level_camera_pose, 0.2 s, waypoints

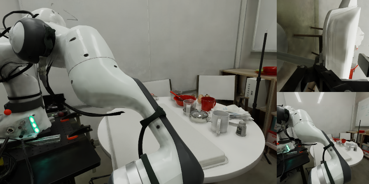R -28 437 461, -15 36 92, -10 -93 35, 63. Camera 459, -2 28 96, 100 5 0
R493609365485536592490407535063

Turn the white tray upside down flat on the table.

R495608357486542590488409540062
